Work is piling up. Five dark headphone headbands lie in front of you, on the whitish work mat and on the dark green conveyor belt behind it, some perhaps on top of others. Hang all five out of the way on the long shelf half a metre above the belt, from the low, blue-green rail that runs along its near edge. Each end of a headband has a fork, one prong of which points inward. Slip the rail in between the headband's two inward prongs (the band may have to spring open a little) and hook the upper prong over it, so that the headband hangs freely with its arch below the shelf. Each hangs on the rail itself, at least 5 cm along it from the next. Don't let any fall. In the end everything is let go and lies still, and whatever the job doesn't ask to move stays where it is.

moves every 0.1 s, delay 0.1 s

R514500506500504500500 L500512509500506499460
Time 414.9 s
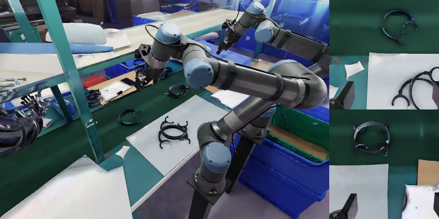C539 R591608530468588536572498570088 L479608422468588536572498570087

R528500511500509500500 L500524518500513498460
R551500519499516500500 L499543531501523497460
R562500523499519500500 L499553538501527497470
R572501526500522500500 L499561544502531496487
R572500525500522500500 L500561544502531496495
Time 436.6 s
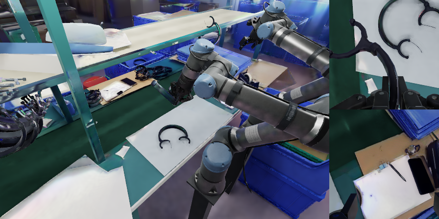C539 R639608547490588547597498524088 L513628425466593511568533434012

L477425486495492533490
L476425487497493532490
L467431497497495530490
L459437507496497527490
L456462523495499518490
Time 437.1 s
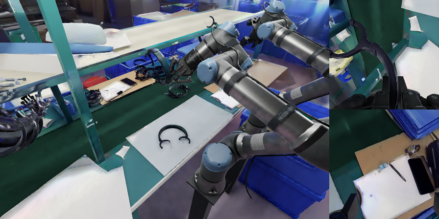C539 R639608547490588547597498524088 L501596420425566498552558438012

L460481531494500509490
L471497532496500502490
L480498526
L491499513
L496499506
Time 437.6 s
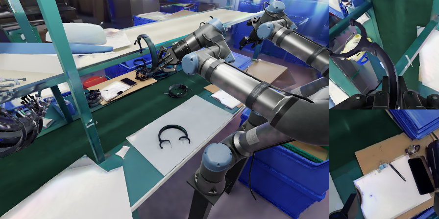C539 R639608547490588547597498524088 L487589432417556494545560434012

hold
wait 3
L497498505
L494498509501501501490
L493499512
L494501510
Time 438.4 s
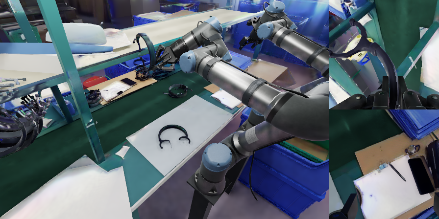C539 R639608547490588547597498524088 L485588434417555495545561435012

L495503508501500500490
L495502508
L496505507
L496509506501500501490
L496511505503500502490
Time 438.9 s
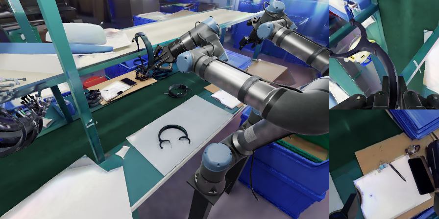C539 R639608547490588547597498524088 L483589438417555496544562435012

L496513506504500503490
L495512507506500504490
L494510508507500505490
L492511511510500507490
L490514515513500509490
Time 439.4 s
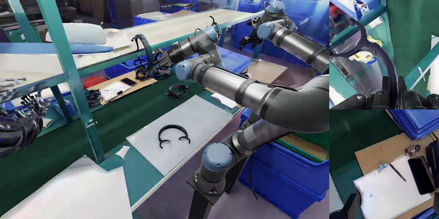C539 R639608547490588547597498524088 L481594440413550500540570441012

L500500500500500500490
L500500500500500500490
L502497498499500500490
L504494496499500499490
L502498498500500500490
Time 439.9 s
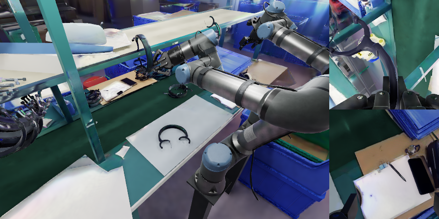C539 R639608547490588547597498524088 L481594439412548501539572443010

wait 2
L500501500
L500502500
L500503499
L500503499
L500503499
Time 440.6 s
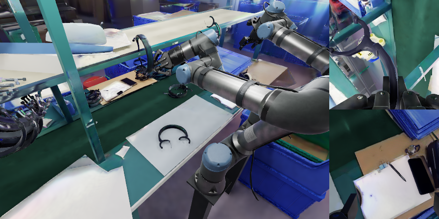C539 R639608547490588547597498524088 L481594439412548501539572443010

L500503500
L500504500
L500503500
L500503501
L500502502500499500490
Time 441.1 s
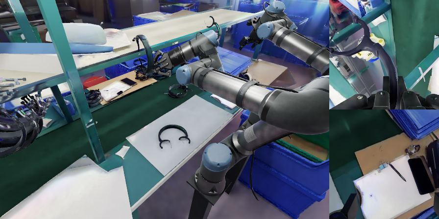C539 R639608547490588547597498524088 L481595439412548501539572443010

L500502503501498500490
L500502503
L500502503501498501490
L500502503
L501501503501498501490
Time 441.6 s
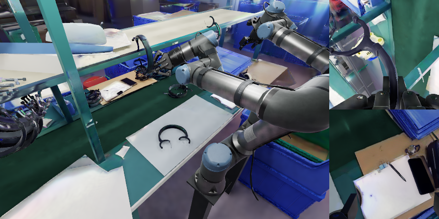C539 R639608547490588547597498524088 L481595440412547499540573445010

L501502502501498500490
L501501503501498501490
L500501503501498501490
L500501503
L499502502502499501490
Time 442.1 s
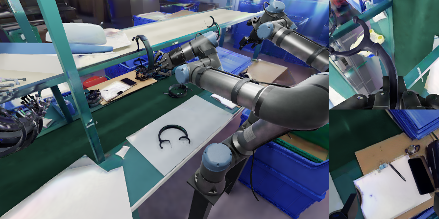C539 R639608547490588547597498524088 L481596441411546497540574447010

L499502502
L499503502502500501490
L499503502
L499503502502500501490
L498503502
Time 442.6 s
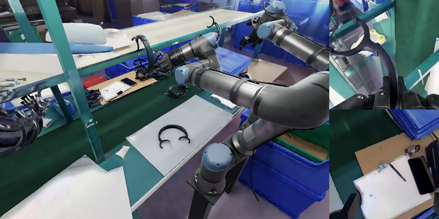C539 R639608547490588547597498524088 L481596442411545498540577449010

L498503502502500502490
L498503502
L499503502502500501490
L499503502502500501490
L499503502
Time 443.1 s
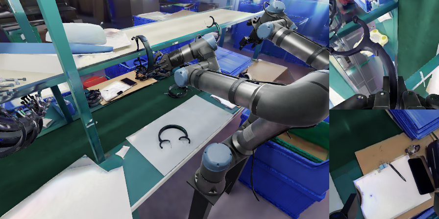C539 R639608547490588547597498524088 L480597443410543499538579452010

L499504502502500501490
L499503502
L499503502502500502490
L498503502
L498503501502500502490
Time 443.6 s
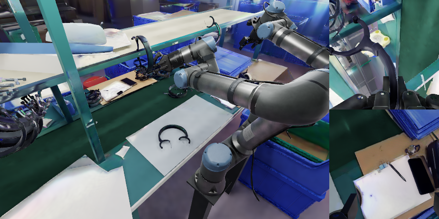C539 R639608547490588547597498524088 L479597444409542501537581454010

L499503502
L499503502502500501490
L499503502
L500502501
hold
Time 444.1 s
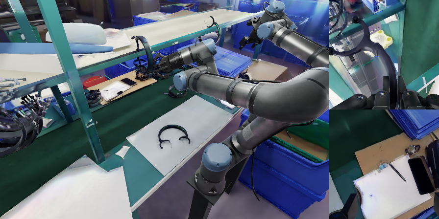C539 R639608547490588547597498524088 L479598444408539502535583456010

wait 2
L496506505505499503490
L492511510510498506490
L488515516516498510490
L487514519517499512490
L485512522518500513490
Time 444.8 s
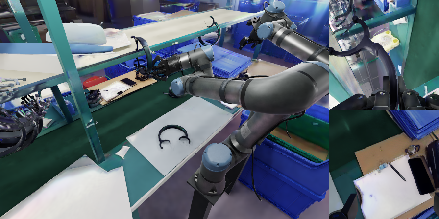C539 R639608547490588547597498524088 L476602448405531505528591468010

L485510523518500512490
L484508523518500512490
L483508523518500512490
L482507525518500513490
L482507525518500512490
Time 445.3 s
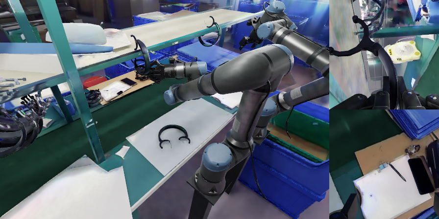C539 R639608547490588547597498524088 L469606459401510511509599496010

L482506526518500512490
L482505525518500512490
L483503524517500512490
L484503522515500511490
L487501518512500509490
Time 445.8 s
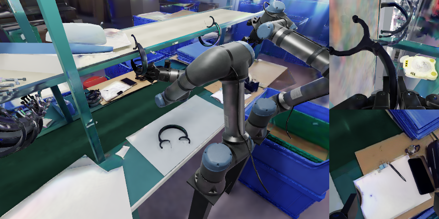C539 R639608547490588547597498524088 L461608470401488510490597524010

L489501516510500507490
L494500508506500504490
L497500504
hold
hold
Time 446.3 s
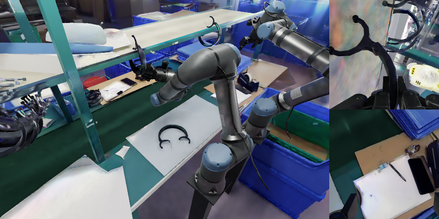C539 R639608547490588547597498524088 L458609475403479509483592534010

hold
L500500500500500500532
L500500500500500500532
L500500500500500500532
L500500500500500500522
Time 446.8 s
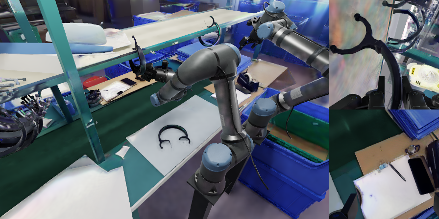C539 R639608547490588547597498524088 L458609475403479509483592534027

L500500500500500500508
hold
hold
R489510497501492498460 L515501506
R478521494502485495460 L530502512
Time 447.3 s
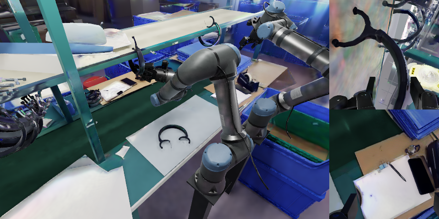C539 R638608547490588547597498525087 L458609475403479508483592534042

R460537489504474492460 L550504511499501492500
R451544487505468491471 L558505504498502484500
R444550485505464490486 L556509474501500478500
R444551486505463489500 L548513450504496478500
R443552488504464489500 L531515431508499479500
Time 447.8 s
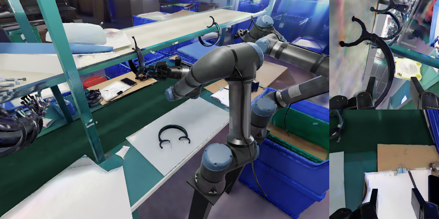C539 R619626542480587546576484563042 L480612473400498509501594534042

R442552490503464489500 L521514431510504481500
R440552494500465489500 L510512437513508482500
R440551498499465488500 L507512444513508482500
R440551504497466489500 L501508455512506480500
R440550508496466489500 L497504459511505479500
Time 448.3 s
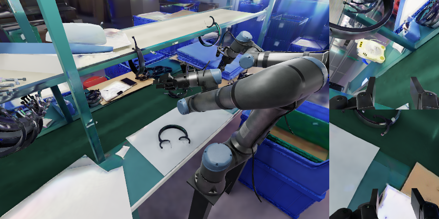C539 R592649540473590534527473592041 L487618445405526518532582547042

R440549512494467490500 L490497470510501475500
R440547515493467491500 L488495475509498473500
R440546517493467492500 L487489481509495470500
R440545518492466493500 L488487480509495469500
R439542521491465493500 L490483479510495467500
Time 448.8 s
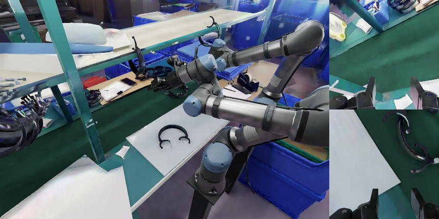C539 R565671545475596511473482595041 L483617433423560524560555558042

R438538523490464493500 L491482479511495465500
R436530528488463494500 L494482480511495467500
R436525530486462495500 L495484482512495470500
R440517533484464497500 L497488486509497478500
R446513532484465498500 L497491489508497483500
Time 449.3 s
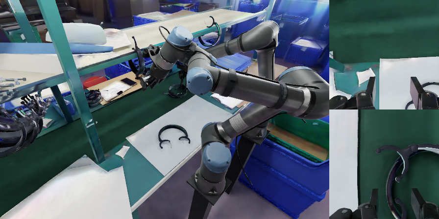C539 R537685557486597481424502565041 L480610424459585532572509569042

R455505532485469501500 L499495495504499491500
R460502531485470503500 L500498498502499496500
R467495528487473504500
R470490526488474504500
R475485521491476504500
